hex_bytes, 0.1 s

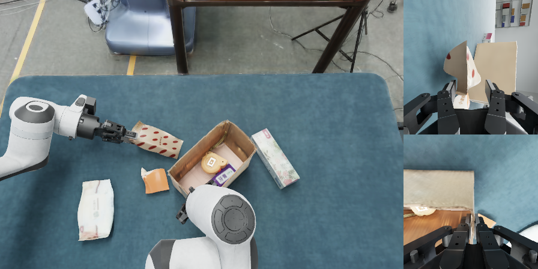R -29 738 131, -23 94 26, -70 3 -71, 5. L -229 811 335, 93 35 -14, 34 -94 -5, 44. Camera 888, -1 92 39, 100 1 0

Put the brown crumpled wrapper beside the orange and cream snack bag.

800800800800800800FFF8007B683B84A8047FE4E1
